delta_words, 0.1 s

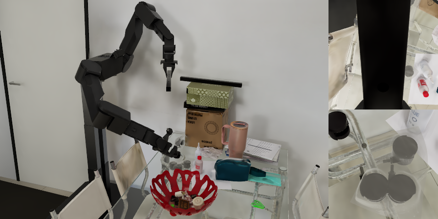R 29 829 1575, 48 70 53, 74 0 -67, 97. L 29 470 1888, 0 100 0, 100 0 -3, 25. Camera 961, 0 34 94, 100 0 0

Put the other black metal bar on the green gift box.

R right 5 down 28 near 1 cw 2 tipleft 1 open 3 L right 0 close 25
